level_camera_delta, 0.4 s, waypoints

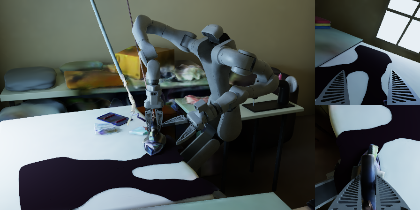R -18 720 1598, 1 98 -17, -100 0 -5, 40. L 62 646 1383, -86 35 -36, -47 -31 83, 119. Base. Camera 820, 0 34 94, 100 0 0

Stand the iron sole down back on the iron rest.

R502492503501500500460 L500500500500500500501 B500500500
